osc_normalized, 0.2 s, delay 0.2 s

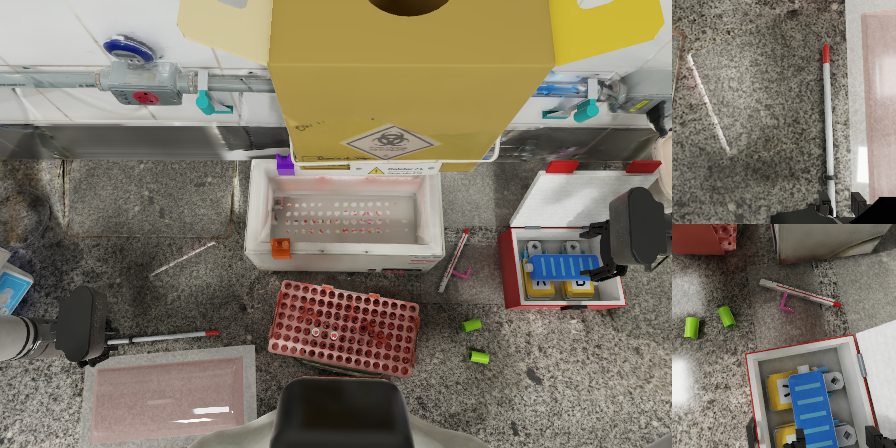R 314 -432 135, 5 13 -99, 99 -12 3, 61. L 164 413 58, 1 -10 -99, -100 -9 0, 24. Camera 149 5 845, 29 0 -96, 1 -100 0

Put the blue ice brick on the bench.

[-0.009, 0.009, -0.023, -0.002, 0.010, 0.042, -0.99, 0.002, 0.006, 0.003, 0.004, 0.003, -0.003, 0.22]
